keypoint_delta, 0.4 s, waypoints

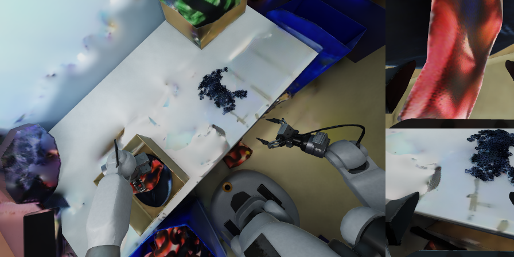R 238 749 116, -72 57 40, 50 2 86, 98. L -359 803 -135, -16 92 -35, 60 -19 -78, 98. Camera 932, -10 98 16, 99 11 0

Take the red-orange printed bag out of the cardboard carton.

L497507495476507530523492469
